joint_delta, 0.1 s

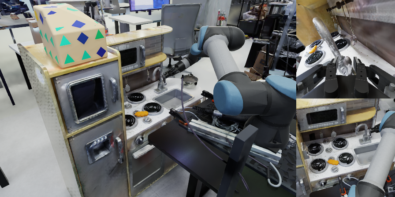R joints -221 -13 40 -68 -36 -123, 761 -218 97, 20 91 -38, 88 -33 -35, 35. Camera -151 709 703, 65 -55 -52, -64 -77 0

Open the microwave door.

R478479505516488493501
